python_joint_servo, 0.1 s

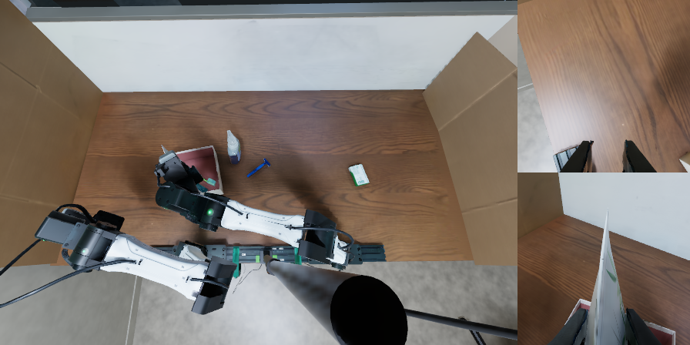R joints 75 118 103 -7 42 13, 269 282 297, 83 48 -29, 51 -86 4, 18. L joints 69 54 65 -66 0 0, 79 470 267, 19 53 -83, 94 -33 0, 19. Camera 28 31 907, 32 0 -95, -1 -100 0
right.servo_j([1.302, 2.066, 1.799, -0.115, 0.730, 0.222])
right.gripper.move(0.018)
left.servo_j([1.209, 0.945, 1.138, -1.157, 0.006, -0.003])
left.gripper.move(0.019)

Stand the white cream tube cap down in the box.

right.servo_j([1.343, 2.217, 1.981, -0.141, 0.790, 0.264])
right.gripper.move(0.000)
